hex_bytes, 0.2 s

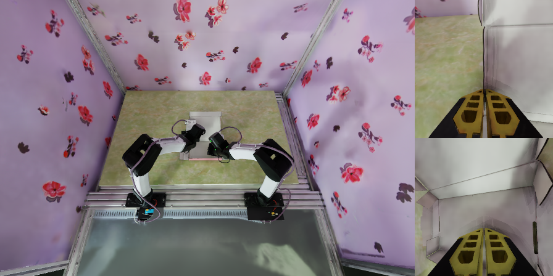R 30 936 453, -35 83 43, 92 39 0, 0. L -96 890 554, -9 62 78, 100 7 7, 1. Camera 951, 1 87 50, 100 -1 0

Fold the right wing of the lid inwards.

800800800800800800FFF8068068247F769182AFFF
